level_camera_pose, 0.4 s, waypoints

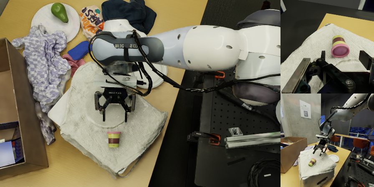R -92 1057 227, -4 55 -83, -100 -1 3, 73. Camera 1274, 0 96 29, 100 0 0
R477764307496555417400499503073

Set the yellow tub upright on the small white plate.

R476774296500554416400501500073
